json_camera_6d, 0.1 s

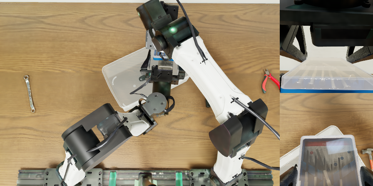R 84 -178 756, 13 -26 96, 99 8 -11, 69. L 78 -123 749, 10 -98 15, 99 8 -12, 90. Camera 903, 0 -31 -95
{"right": {"position": [0.084, -0.178, 0.756], "rotation": [0.051, -0.963, -0.265, 0.990, 0.083, -0.112], "gripper": 0.069}, "left": {"position": [0.078, -0.123, 0.749], "rotation": [-0.104, -0.163, -0.981, 0.990, 0.081, -0.118], "gripper": 0.090}}

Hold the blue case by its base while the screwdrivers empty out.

{"right": {"position": [0.084, -0.178, 0.756], "rotation": [0.051, -0.963, -0.264, 0.990, 0.083, -0.112], "gripper": 0.058}, "left": {"position": [0.079, -0.123, 0.752], "rotation": [-0.113, -0.172, -0.979, 0.988, 0.082, -0.129], "gripper": 0.090}}
